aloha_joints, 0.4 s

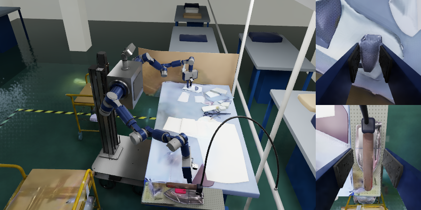R joints -27 58 110 -45 2 105 -43, 630 -621 177, 17 2 -98, 12 -99 0, 47. L joints -119 -51 94 -77 -38 106 59, 489 659 42, 0 0 -100, -81 -58 0, 27. Torso joints 507. Base. Head 6 52. Camera 651 -1523 1284, -18 80 -56, 97 22 0
[-2.075, -0.890, 1.648, -1.349, -0.656, 1.856, 1.031, 0.31, -0.466, 1.016, 1.921, -0.789, 0.043, 1.840, -0.757, 0.55, 0.507, 0.000, 0.000, 0.000, 0.104, 0.907]

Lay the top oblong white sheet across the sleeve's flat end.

[-2.074, -0.890, 1.648, -1.349, -0.656, 1.854, 1.031, 0.54, -0.466, 1.016, 1.921, -0.789, 0.043, 1.840, -0.757, 0.54, 0.507, 0.000, 0.000, 0.001, 0.103, 0.906]
